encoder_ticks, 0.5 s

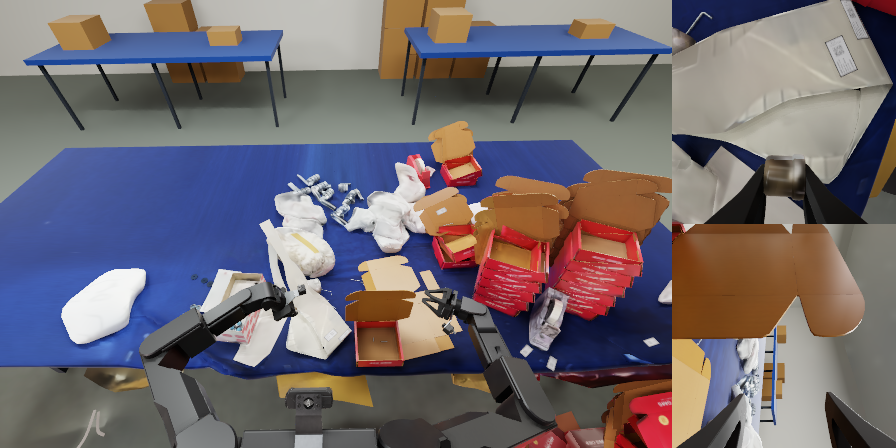R joints -41 63 50 -68 17 -13 -67, 487 -372 200, 41 91 0, 0 0 100, 50. L joints 70 -39 -74 95 76 -18 -70, 463 104 153, 14 -39 -91, -94 -34 0, 22. Camera -82 -64 1146, 70 1 -71, -1 -100 -2
1585,2768,2613,1273,2239,1903,1289,50,2845,1600,1209,3131,2913,1847,1254,22

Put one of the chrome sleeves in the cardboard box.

1585,2768,2613,1273,2239,1903,1289,50,2809,1780,1184,3229,2854,2003,1259,5
